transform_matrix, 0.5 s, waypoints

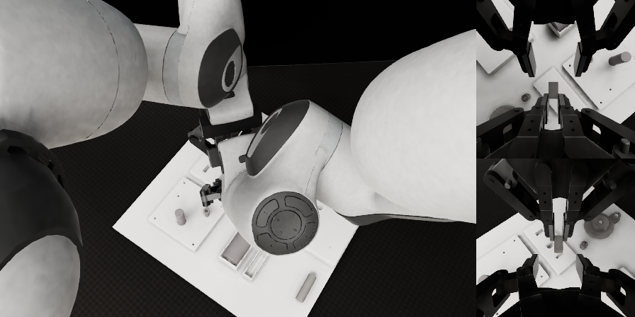R 499 4 94, 56 15 -81, 26 -96 0, 48. L 550 16 94, -23 -6 -97, -25 97 0, 11. Camera 156 5 771, 50 -1 -87, -2 -100 0
right matrix: 0.784 0.264 0.562 0.499 0.214 -0.965 0.154 0.004 0.583 -0.001 -0.813 0.094; gripper: 0.048
left matrix: -0.941 -0.249 -0.230 0.550 -0.241 0.969 -0.063 0.016 0.238 -0.004 -0.971 0.094; gripper: 0.011

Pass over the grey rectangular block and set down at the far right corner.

right matrix: 0.781 0.255 0.570 0.511 0.207 -0.967 0.149 0.006 0.589 0.001 -0.808 0.090
left matrix: -0.939 -0.255 -0.232 0.551 -0.247 0.967 -0.062 0.016 0.240 -0.001 -0.971 0.094; gripper: 0.000
